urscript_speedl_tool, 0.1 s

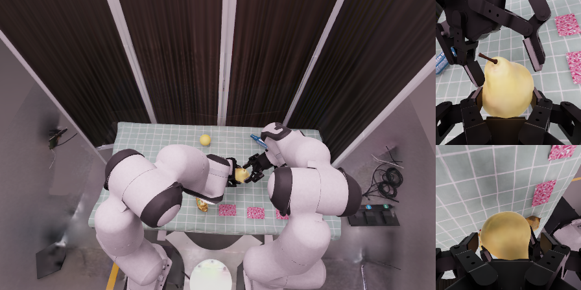R 153 1096 491, -69 69 -22, -2 -32 -95, 85. L 124 1107 491, 67 72 16, -2 24 -97, 61. Camera 1222, 2 86 51, 100 -2 0

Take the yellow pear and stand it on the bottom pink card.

speedl(in_tool([0.000, 0.000, 0.000, 0.00, 0.00, 0.00]), a=5) # right
rq_move(0) # right
speedl(in_tool([0.000, 0.000, 0.000, 0.00, 0.00, 0.00]), a=5) # left
rq_move(135) # left
